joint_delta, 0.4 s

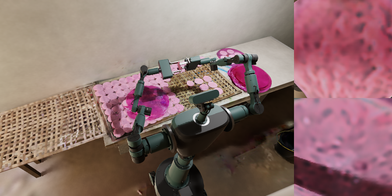R joints 33 78 88 75 82 87 -65, 513 -148 315, 13 99 -6, 37 -11 -92, 66. L joints -154 -116 110 -48 -90 64 -93, 515 -133 313, -14 -99 5, 92 -11 39, 65. Camera -396 481 1182, 61 -23 -76, -36 -93 0

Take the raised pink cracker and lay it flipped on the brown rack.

R499500500499500501500498 L501500500500500500501518
